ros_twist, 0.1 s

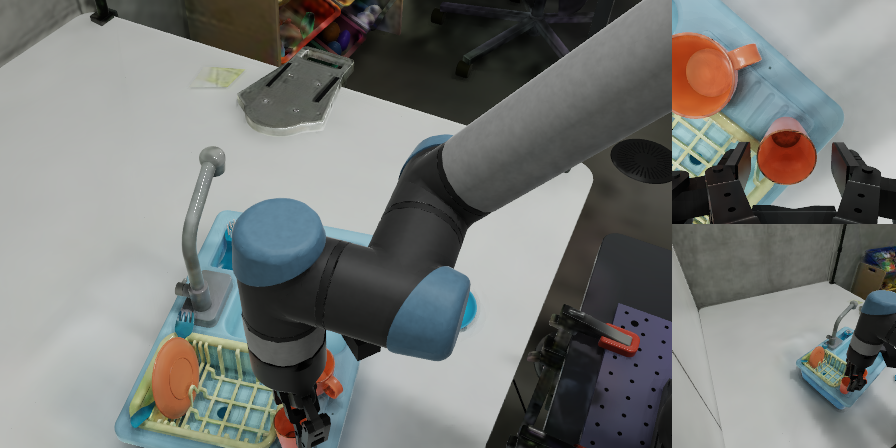R 433 186 172, -1 0 -100, -81 58 1, 52. Camera 215 508 887, 31 -61 -73, -89 -46 0

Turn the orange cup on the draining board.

twist: {linear: {x: 0.000, y: 0.000, z: 0.000}, angular: {x: -0.04, y: -0.05, z: 0.00}}
gripper: {position: 0.073}
